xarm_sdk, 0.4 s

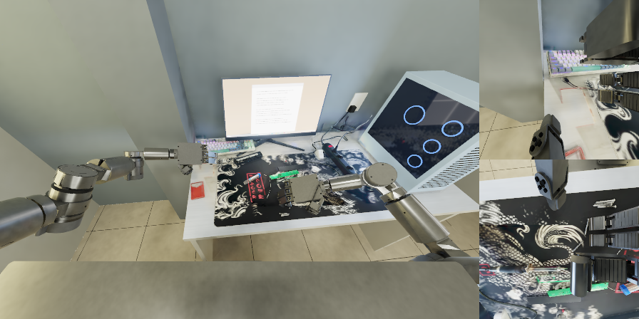R 406 -264 42, 5 -29 -96, -57 -79 21, 59, tips -60 -58 142, -74 -124 140, -51 -145 139, -6 -90 64. L 613 196 75, 38 22 -90, 57 -82 4, 89, tips -60 65 141, -78 163 130, -56 190 129, -11 105 32. Base. Camera 57 -1 686, 69 -1 -72, 0 -100 1
right.set_servo_cartesian([406.4, -263.5, 41.6, 167.7, -11.9, -33.1])
right.set_gripper_position(402)
right.move_thumb(-60.2, -57.9, 142.3)
right.move_index(-73.6, -123.7, 140.3)
right.move_middle(-51.0, -144.6, 139.5)
right.move_ring(-5.6, -90.0, 64.0)
left.set_servo_cartesian([612.7, 196.4, 75.1, 177.7, -25.9, 35.6])
left.set_gripper_position(584)
left.move_thumb(-60.0, 64.7, 140.6)
left.move_index(-77.8, 162.9, 130.3)
left.move_middle(-56.5, 189.9, 128.9)
left.move_ring(-10.9, 104.6, 32.5)
base.move(0.0, 0.0, 0.0)

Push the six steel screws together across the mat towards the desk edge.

right.set_servo_cartesian([402.7, -273.8, 40.2, 169.2, -13.9, -33.5])
right.set_gripper_position(419)
right.move_thumb(-60.1, -57.9, 142.2)
right.move_middle(-50.7, -144.2, 139.3)
right.move_ring(-5.6, -89.9, 63.8)
left.set_servo_cartesian([612.8, 196.5, 75.2, 177.7, -25.9, 35.6])
left.set_gripper_position(597)
left.move_thumb(-60.0, 65.1, 140.4)
left.move_ring(-11.0, 104.6, 32.3)
base.move(-0.1, 0.0, 0.0)
